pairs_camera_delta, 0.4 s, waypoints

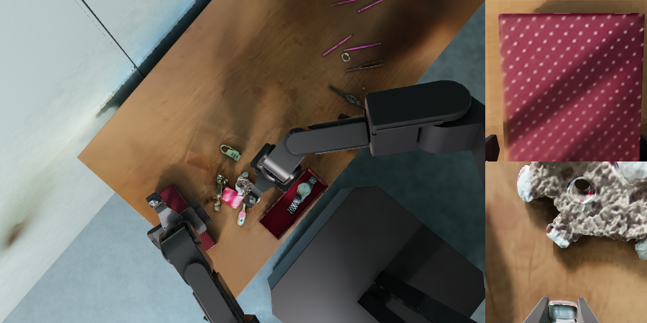R 70 25 970, -5 14 99, -78 -62 5, 19. L -154 137 956, -19 -19 96, 81 -58 5, 86. Camera 981, 0 -9 -100

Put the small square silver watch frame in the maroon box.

R: position x=+1 y=+27 z=-56 rotation rx=-2.3 ry=-1.7 rz=+1.7 grip=-7 | L: position x=+0 y=+0 z=+0 grip=+1
